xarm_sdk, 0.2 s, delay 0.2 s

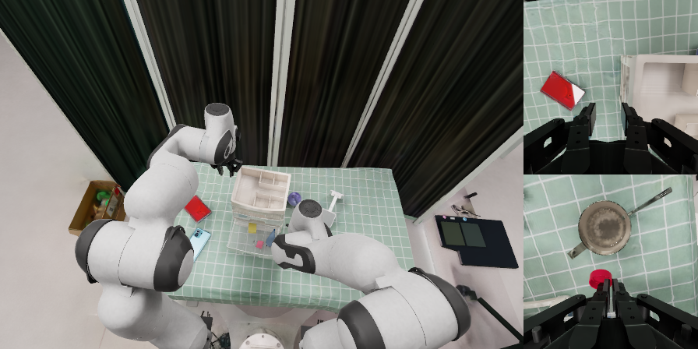R 322 -118 111, 1 4 -100, -98 22 0, 3. L 532 163 279, 0 0 -100, -10 -99 0, 30. Camera -89 -6 1210, 56 3 -83, 8 -100 2
right.set_servo_cartesian([322.2, -118.2, 111.2, 179.8, 2.4, -102.5])
right.set_gripper_position(33)
left.set_servo_cartesian([531.5, 162.7, 278.6, -179.8, 0.0, -5.8])
left.set_gripper_position(302)

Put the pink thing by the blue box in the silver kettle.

right.set_servo_cartesian([310.6, -182.3, 120.3, 179.8, 0.3, -102.5])
right.set_gripper_position(0)
left.set_servo_cartesian([531.6, 162.9, 278.6, -179.8, 0.0, -5.8])
left.set_gripper_position(305)
